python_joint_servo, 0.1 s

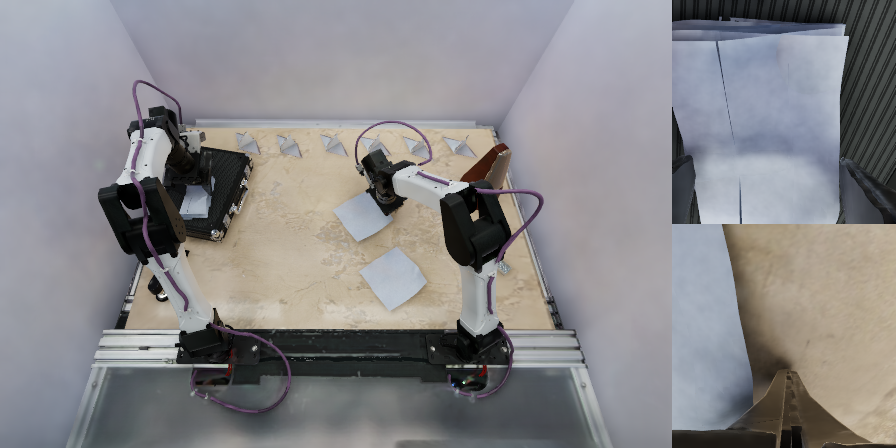R joints 28 121 87 -39 17 -6, 401 -154 16, 37 -14 -92, 47 -83 32, 0. L joints 15 122 108 -64 3 14, 416 419 95, 21 0 -98, 1 -100 0, 69. Camera -106 21 856, 48 0 -88, 0 -100 0
right.servo_j([0.491, 2.115, 1.510, -0.673, 0.305, -0.109])
right.gripper.move(0.000)
left.servo_j([0.264, 2.124, 1.883, -1.111, 0.055, 0.247])
left.gripper.move(0.069)

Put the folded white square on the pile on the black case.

right.servo_j([0.490, 2.117, 1.476, -0.649, 0.312, -0.092])
left.gripper.move(0.066)
